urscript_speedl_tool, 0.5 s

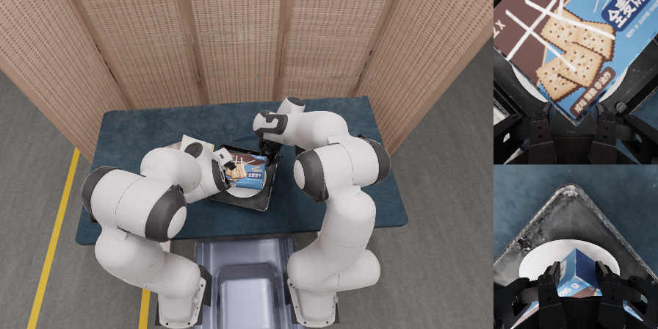R 60 1114 624, -31 92 -22, 54 -1 -84, 43. L -114 1120 524, 23 97 12, 54 -3 -84, 43. Camera 1209, -2 88 47, 100 2 0

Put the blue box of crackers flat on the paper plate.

speedl(in_tool([0.007, -0.017, 0.032, 0.07, 0.01, -0.02]), a=5) # right
rq_move(126) # right
speedl(in_tool([-0.016, -0.017, 0.031, 0.07, 0.01, 0.01]), a=5) # left
rq_move(127) # left
